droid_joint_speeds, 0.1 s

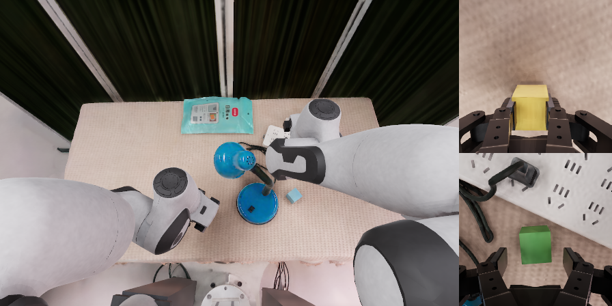R joints 9 22 -1 -133 0 154 -48, 517 -177 47, 0 0 -100, 18 -98 0, 60. L joints -8 5 -11 -166 1 170 47, 313 134 35, -2 -1 -100, -93 38 1, 25. Camera 187 -4 840, 40 6 -92, 10 -99 -2

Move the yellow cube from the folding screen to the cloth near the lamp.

[0.00, 0.03, 0.00, 0.00, 0.00, 0.02, 0.01, 0.30, -0.01, 0.03, 0.02, 0.00, 0.03, 0.02, -0.02, 1.00]
